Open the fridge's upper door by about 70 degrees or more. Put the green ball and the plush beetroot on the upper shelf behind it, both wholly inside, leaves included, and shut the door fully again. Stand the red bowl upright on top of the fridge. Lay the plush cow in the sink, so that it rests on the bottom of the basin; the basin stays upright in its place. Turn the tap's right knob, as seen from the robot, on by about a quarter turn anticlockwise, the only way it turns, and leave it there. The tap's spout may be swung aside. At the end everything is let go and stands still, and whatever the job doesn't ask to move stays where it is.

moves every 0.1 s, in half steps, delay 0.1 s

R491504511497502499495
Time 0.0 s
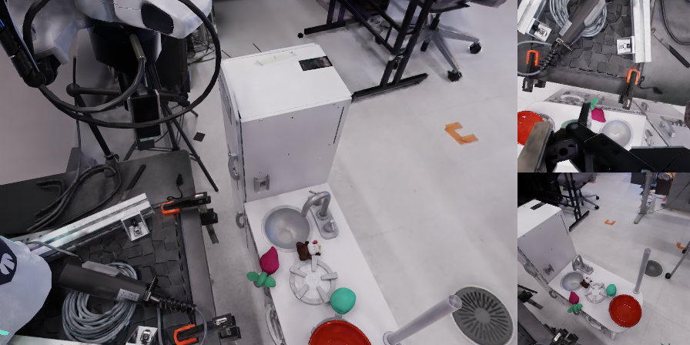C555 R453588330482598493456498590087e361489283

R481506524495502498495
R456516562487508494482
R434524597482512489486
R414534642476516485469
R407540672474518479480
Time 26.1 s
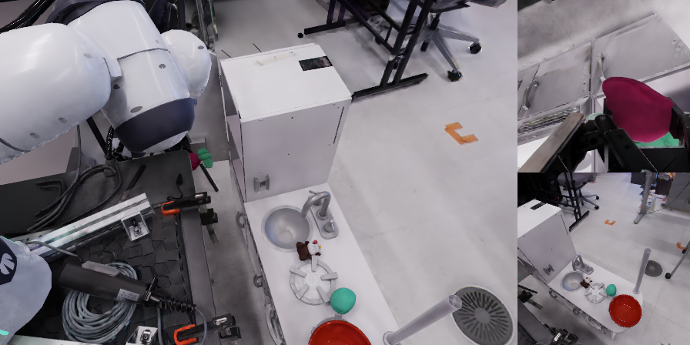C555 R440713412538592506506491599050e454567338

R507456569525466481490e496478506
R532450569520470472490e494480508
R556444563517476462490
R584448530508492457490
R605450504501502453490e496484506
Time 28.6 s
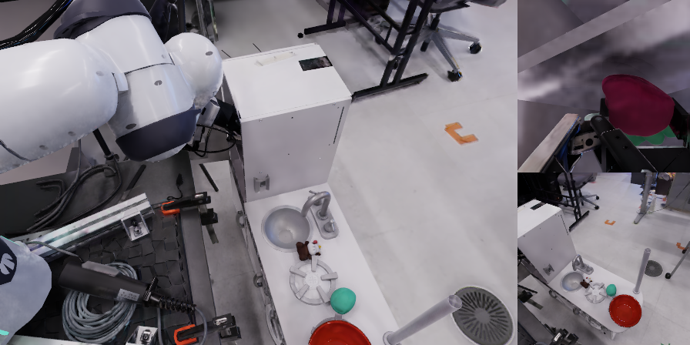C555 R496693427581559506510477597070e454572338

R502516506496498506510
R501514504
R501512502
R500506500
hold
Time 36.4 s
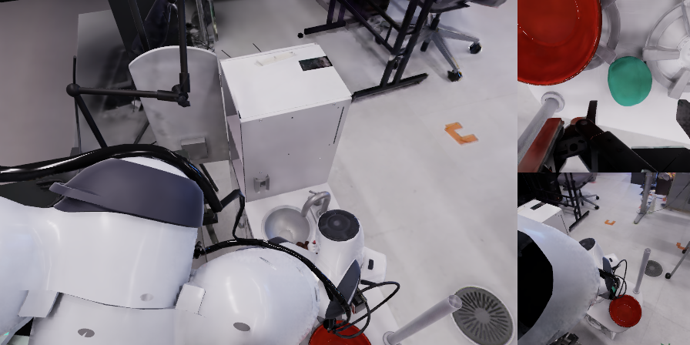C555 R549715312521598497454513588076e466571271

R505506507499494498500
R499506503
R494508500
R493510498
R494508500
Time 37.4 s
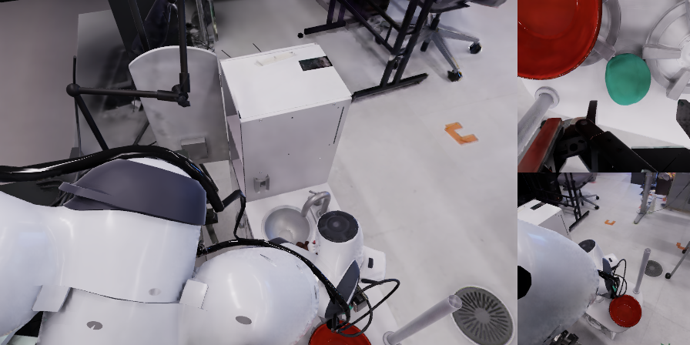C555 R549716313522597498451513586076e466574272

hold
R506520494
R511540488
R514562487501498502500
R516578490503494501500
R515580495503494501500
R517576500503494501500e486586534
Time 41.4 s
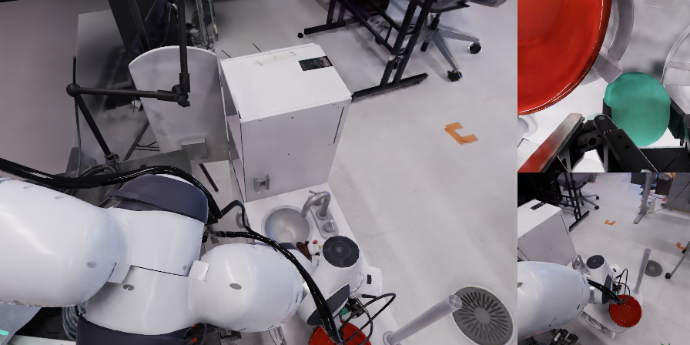C555 R552738312520598500446512583051e463595284

hold
hold
hold
R505492502
R508486504499498498490
R508476504498496501490
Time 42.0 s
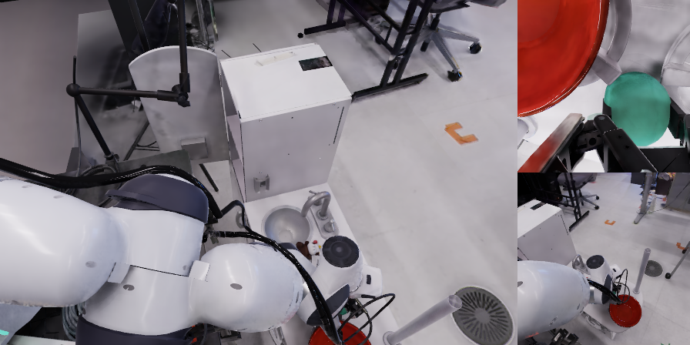C555 R552737313520598500446511583051e463594284

R506468506496496501490
R506458504492494503490
R503450503491494503490
R497432497485494505490e524412521
R492416494481494507490e526392525
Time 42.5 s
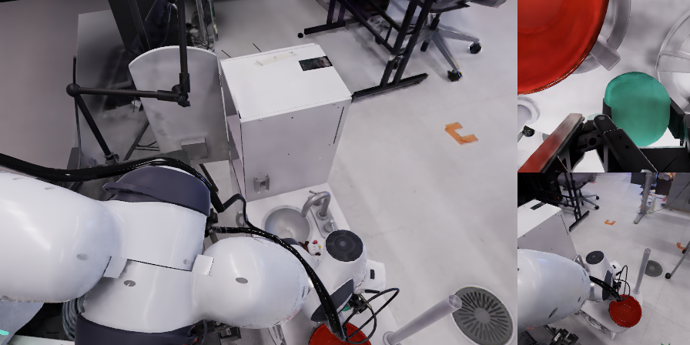C555 R553731314520598499444512582051e465586284

R480386492474492509490
R471362495468488511490
R447338499459484510490
R429320503451478506490
R415334506449478492490
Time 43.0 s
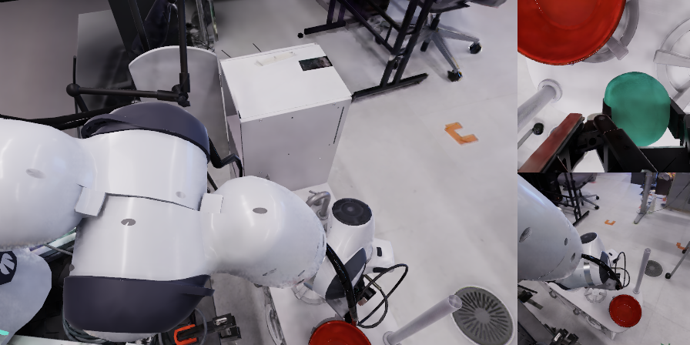C555 R549711313516597484438523575051e467564291

R411352505449478480490
R419392511455482463490
R436428518465486455490e445412648
R460456526478488461490e455452621
R491474541496490457490
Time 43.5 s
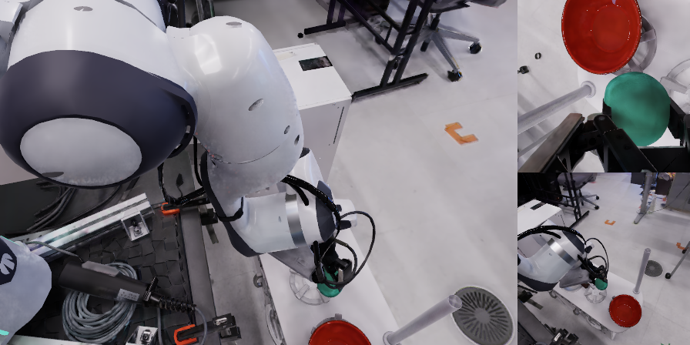C555 R534693311538584460441555559051e462540310

R513482549510490461490
R527486552518492454490
R531488553521492457490
R537486563536496458490
R539484565535496467490
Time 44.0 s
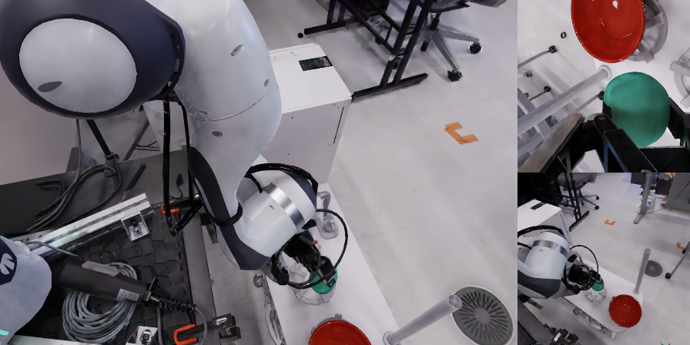C555 R533692313556577470456559568051e459537316

R544478573553498463490e512492456
R540470579567508462490
R533464584584518460490
R528448592587536453490
R525432602587552447490
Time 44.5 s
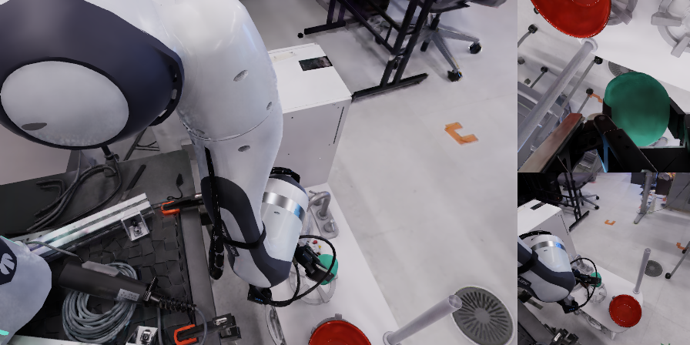C555 R534690318568573491475535591051e460535309

R524424619566564445490e503492465
R524422631547572446490e504510501
R520434618527568455490
R516452600515560463490
R517468573507542472490
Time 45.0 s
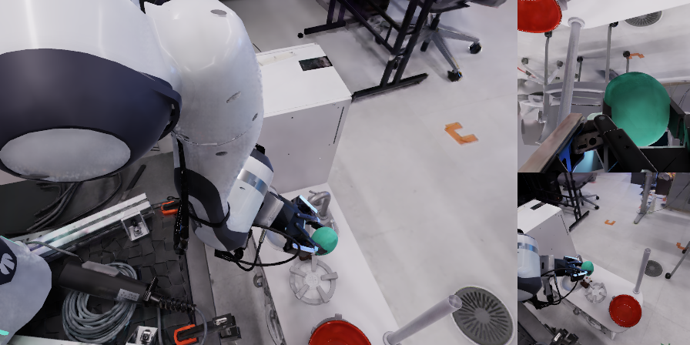C555 R533678333579556475525507597051e461534304

R521478554505530477490e515544514
R531488542503518484490e516542499
R537496534503510490490
R538502529504506492490
R538500531504504494490
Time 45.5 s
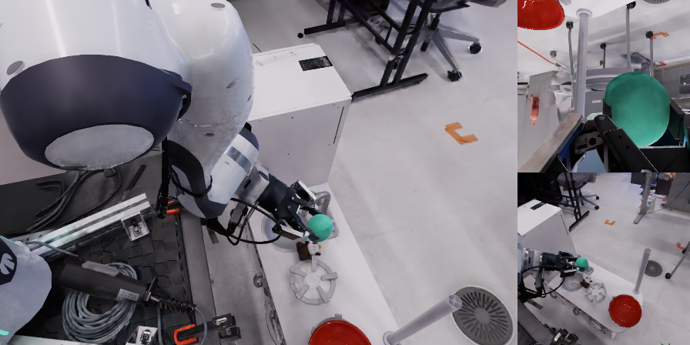C555 R531675335580550466537505593051e461536307

R536500538502502493490
R536498543502502493490
R534498537502500493490
R532500525
R527498512
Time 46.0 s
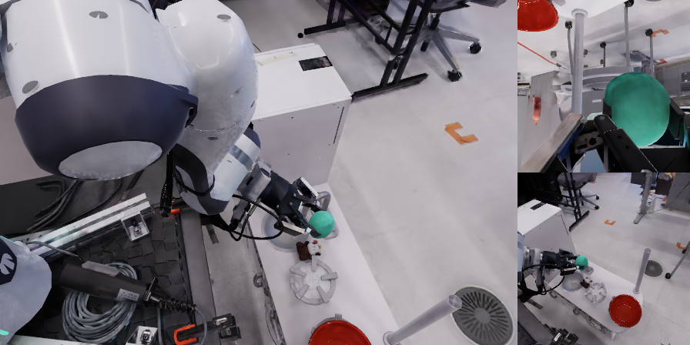C555 R533676339580549466538502593051e462538307

R520494504
R513494500
R504494501
R500494500
R497496499
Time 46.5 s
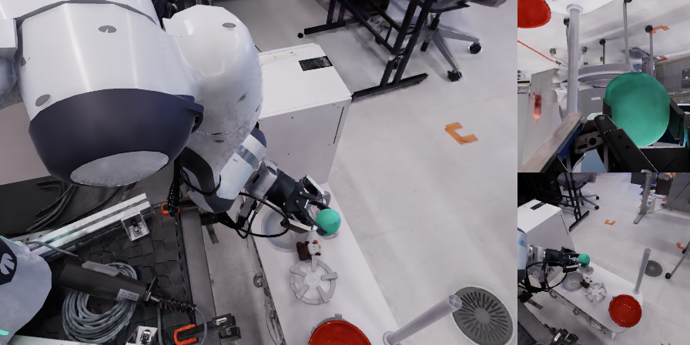C555 R536676340581548466538502592051e463540307

R497496499
R496496499
R495498498
R495498498
R495498498
R495496498
R497496499
R499496498
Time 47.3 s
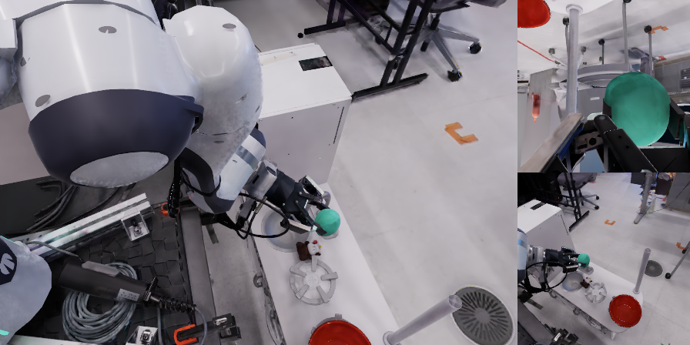C555 R536676340581548466537503593051e463540307

R500494500
R500494500
R500494500
R500496500
hold
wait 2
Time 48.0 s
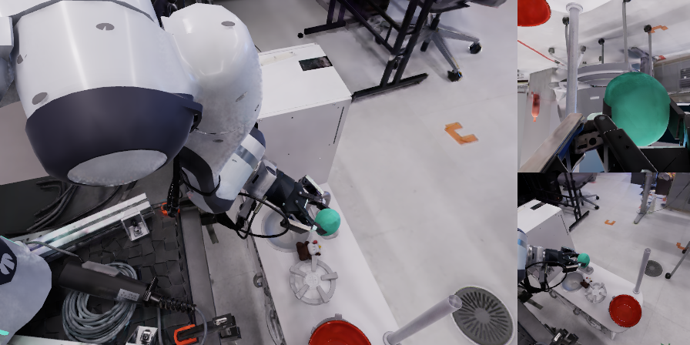C555 R536675339581548466537503593051e463539307

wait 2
R495510504500508500490
R490518508500516500490
R457526517498534501490
R429532529493548498490e510572547
R406558539487544498490e509598563
R391586540484534501490
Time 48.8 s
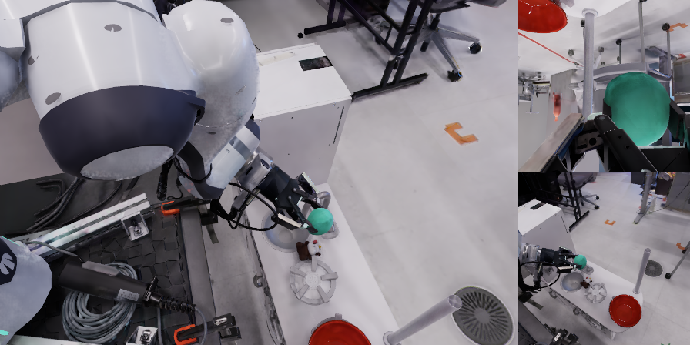C555 R526676343574546451553505585051e463545312

R385614527482524510490
R385630516483520519490
R402620515488516532490
R415606519493514541490
R431594522497510547490
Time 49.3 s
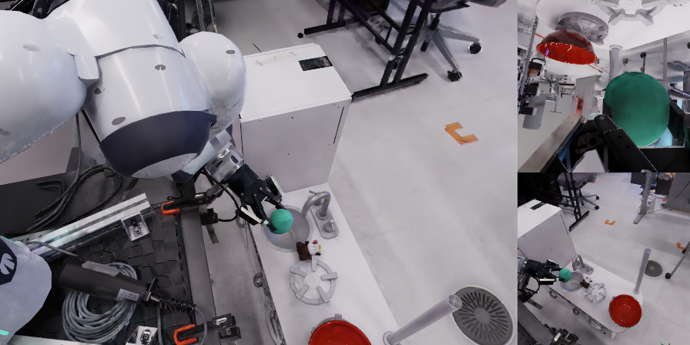C555 R507693347566551444556517581051e463556319

R439590525504506554490
R442592522509504556490
R440594516511502557490
R434594517511502557490
R429592520511500557490
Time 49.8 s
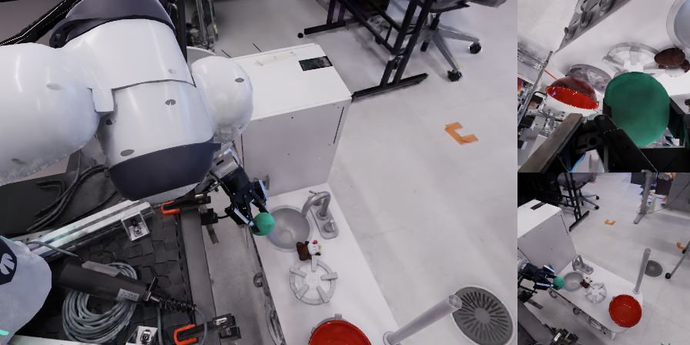C555 R496705351548570448548528583051e465562315

R423584533512498553490
R420578543513496550490
R419568553511496545490
R422560561513496542490e498546507
R434550573514498533490e494540519
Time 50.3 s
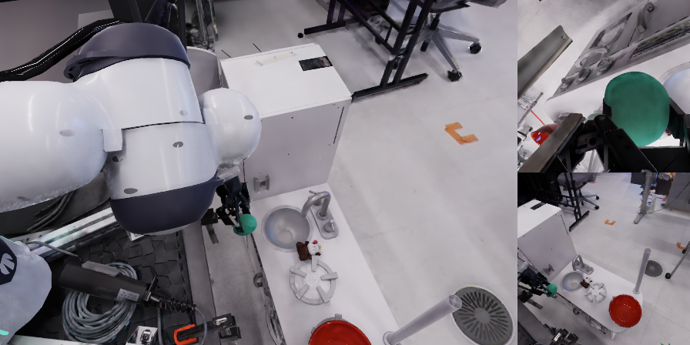C555 R482715359528586457535533588051e466567311

R448542583515498526490
R466534592517498518490
R476530597517498513490
R481528598517500507490e485526548
R483526597517500505490e481522555
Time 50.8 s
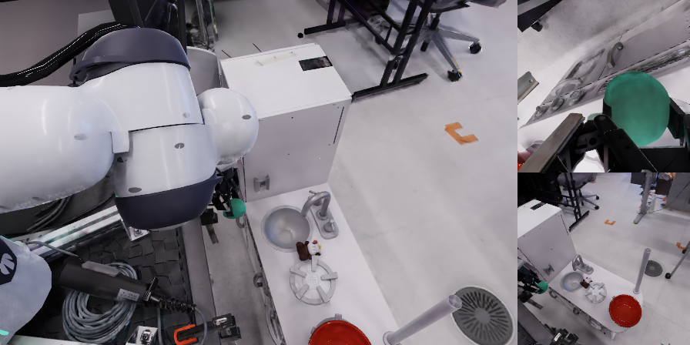C555 R477716374523592468530525592051e465569314

R478524594515500499490
R474522591511502496490
R466522584508502493490
R456524581506502492490
R446524578505500490490e459516582
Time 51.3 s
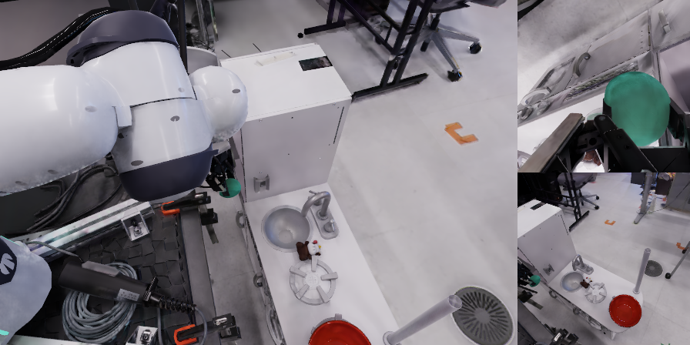C555 R471716391527593476527516595051e461570324

R439522574504498488490e454514586
R427516565506496485490
R420508557507492483490
R423498541514490480490
R426488524519488481490
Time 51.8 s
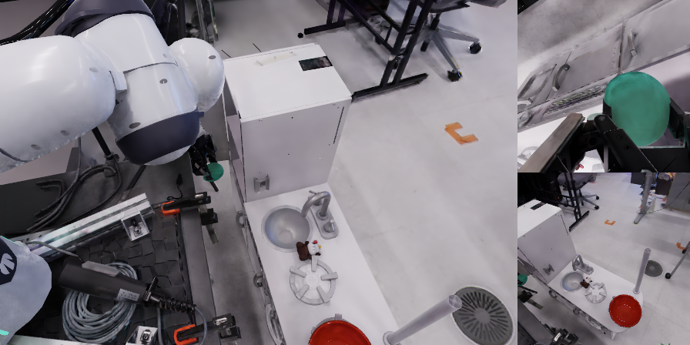C555 R456716406535592484522508597051e455569336

R439482508522484484490
R452476502525482487490
R467472514526476491490
R474472528525470491490
R485468548522466490490
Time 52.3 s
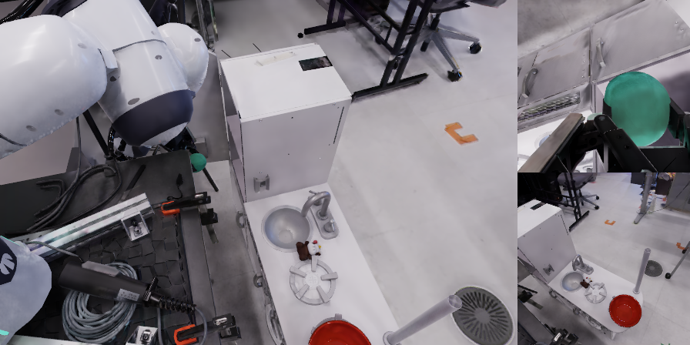C555 R444712412544590505507491599051e453565339

R494466561521462486490e501488497
R530462557516470473490e500494500
R561460549513480464490
R589460514505498458490
R602460488499508454490e500498500
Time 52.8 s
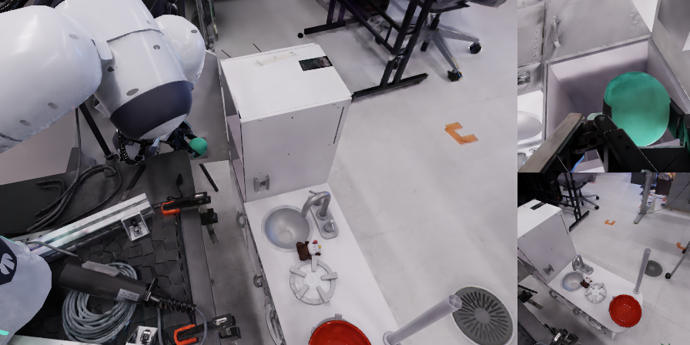C555 R452704421557579523486482597051e453563339

R603456468494516453490e502500499
R598456458491522456490
R594458459492528458490
R593460464493532460490
R590466473495538466490e493536511
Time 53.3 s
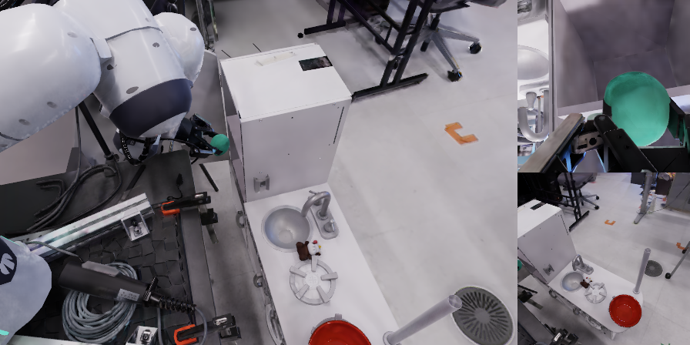C555 R471695415579560511494489599051e453563340

R587472483496540470490e490548514
R586488491497540480490
R585510490498540488490
R576526488499534496490
R568534489501530502490
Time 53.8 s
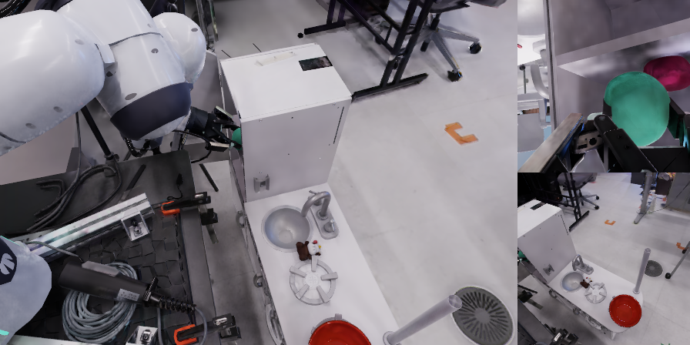C555 R486688415587550498509487599051e452565340

R555538487499526504490
R549540487501522508490
R540542488499518511490
R534542488499516511490
R523542488498514511490
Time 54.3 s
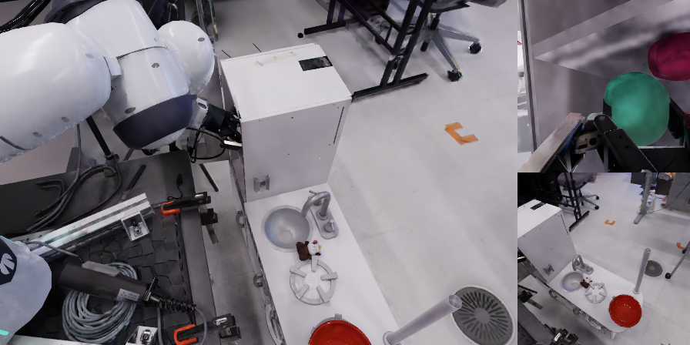C555 R496688415587549493518483597051e453568339

R515540488498512511490
R504540488496508512526
R500538487495508510526
R498536488495506510526
R498536488494506508520
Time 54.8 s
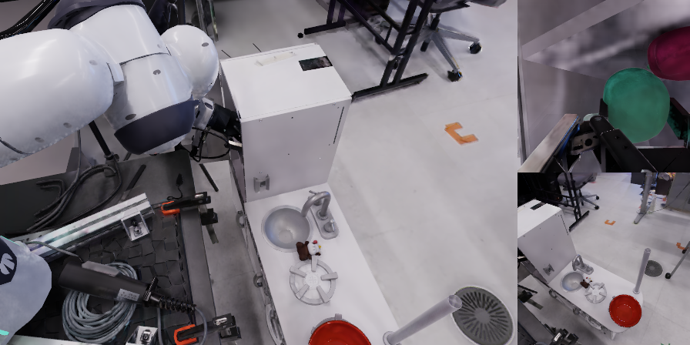C555 R498689415586551491520482596071e453570338

R498534488494506508510
R500530487494506508500
R499522492496504506500
R501512497
hold
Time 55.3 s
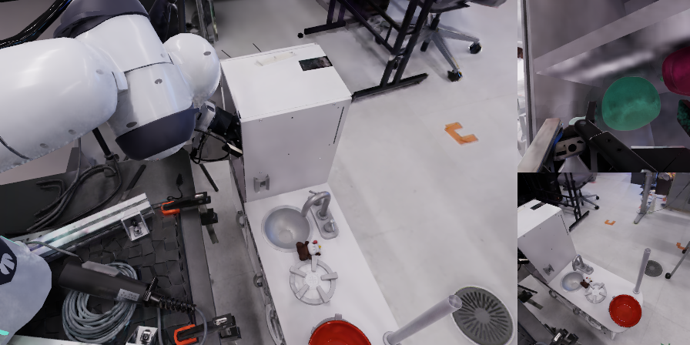C555 R498694414583554488523486596077e453572338

hold
R500496500
R500496500
R500496500
R500496500
R500496500
R500496500
R500496500
R500496500
R500496500
R500496500
R500496500
R500496500
R500496500
R500496500
R499496498
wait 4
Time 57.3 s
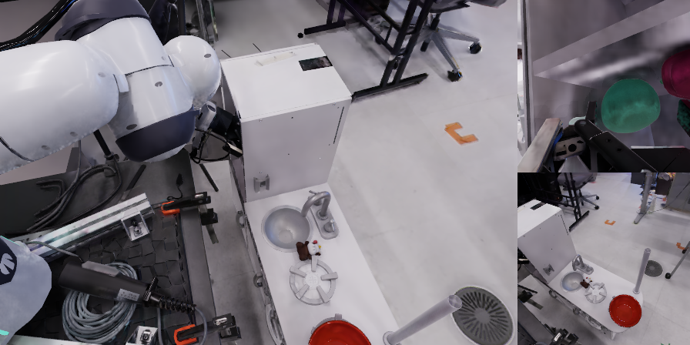C555 R498694414583554488523486596077e453573338

hold
hold
hold
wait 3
R474496505499494498500
R450492509497488499500
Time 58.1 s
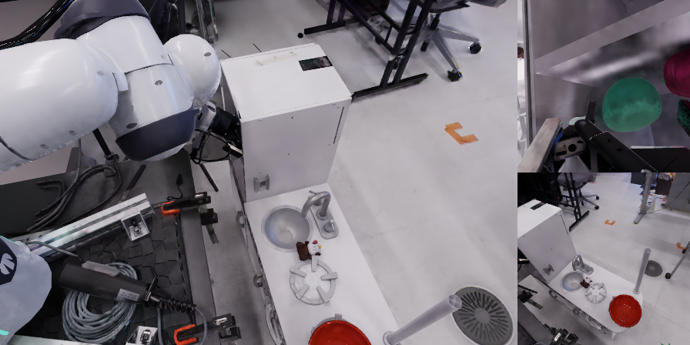C555 R497694414583554488522487597077e453572339

R435482514495482493500
R429470516495478485500
R413478513494476487500
R396494511494472494500
R400522509501482510500e501508497
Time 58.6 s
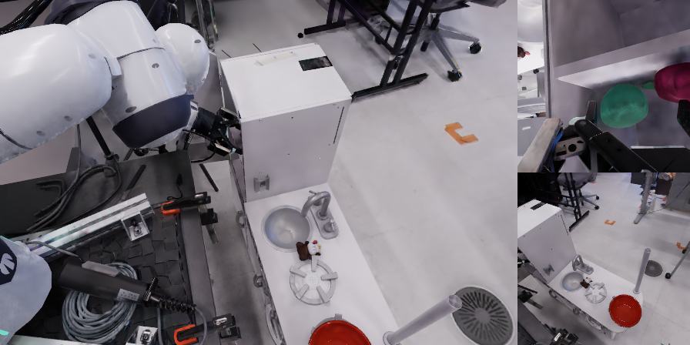C555 R482693416585553496510491599077e451569341

R410542508507490521500e511526483
R434552506510504530500
R448562508514514540500
R454566497509522544500
R457570485504528543500
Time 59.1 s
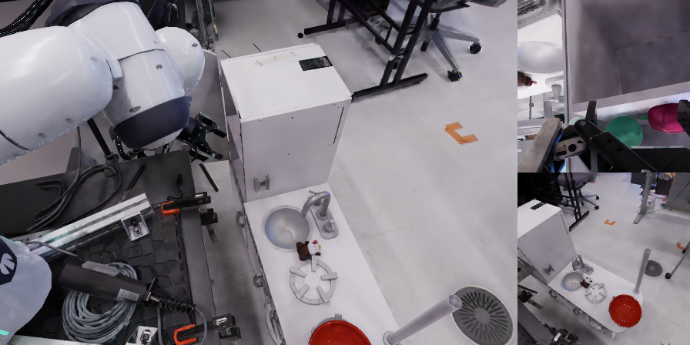C555 R468701415575566499510490599077e452570340

R461566480498528543500
R464566481493526541500e511546477
R473562482491522541500e507542483
R482558485488520540500
R492556484488518538500
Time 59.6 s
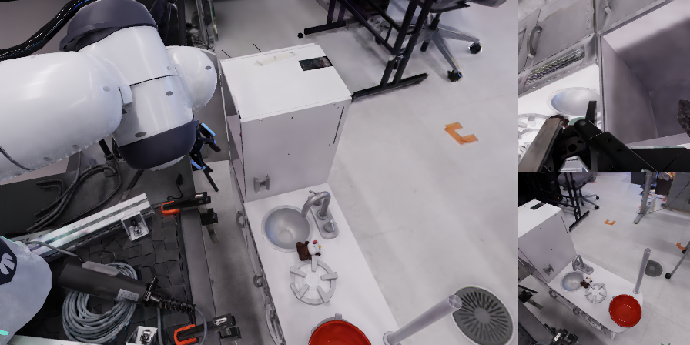C555 R461710407556581486527499596077e455574335

R495556480488516538500
R497554478489516542500e507532483
R495552474492516543500e507526483
R506542468494516542500
R518532460494514538500
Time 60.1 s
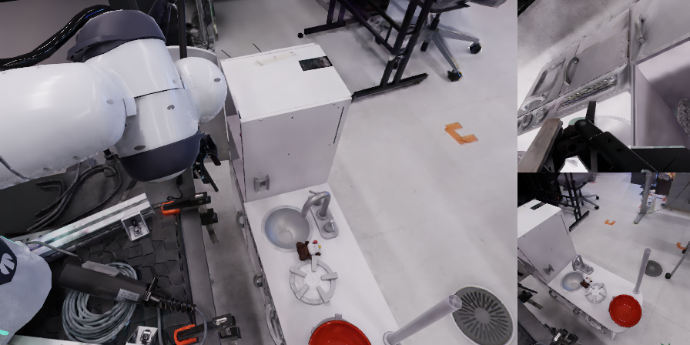C555 R460717398532591472536515592077e458575330

R528522448497510533500
R536520439500508530500e527492448
R536518433502504525500e524482454
R536512428500502519500
R535500429498498511500
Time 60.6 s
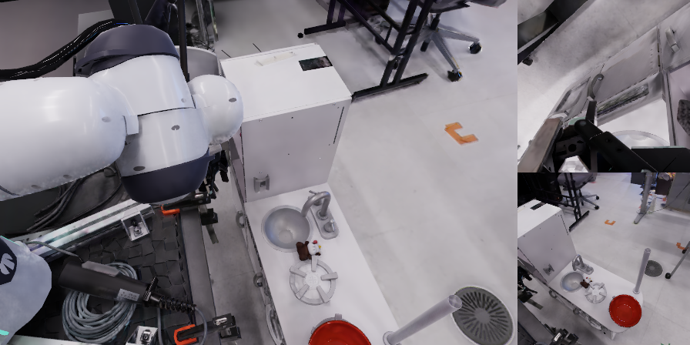C555 R468721384516594469540523589077e462574322

R530494428497496510500
R527492425492494507500
R526490423489492506500e508464480
R534482421484488501500e504458494
R545474423482486496500
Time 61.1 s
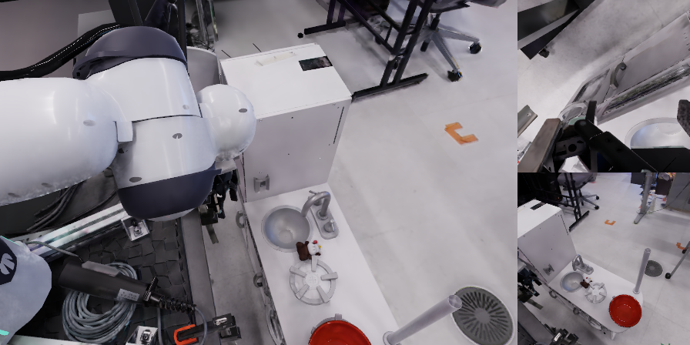C555 R475721367514591462538531587077e465569316

R561464439480486486500
R573456449481486477500
R581450466482488466500
R586446479484488459500
R580442485484490453500
